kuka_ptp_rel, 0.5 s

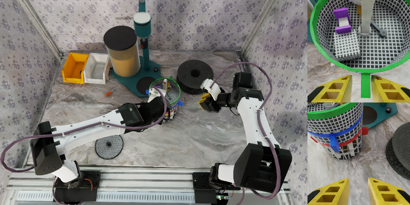R joints -10 80 61 -49 -44 -60, 314 -246 174, 39 62 -68, 85 -53 0, 22. L joints -64 98 81 -38 -27 -33, 269 -44 181, 64 -23 -73, -35 -94 -1, 22. Camera -84 -49 877, 48 2 -88, 1 -100 -2

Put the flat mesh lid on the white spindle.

R: GRIP(22.5)
L: PTP_REL {A1 0.12, A2 -0.15, A3 -0.12, A4 0.00, A5 0.11, A6 0.12}
L: GRIP(22.0)
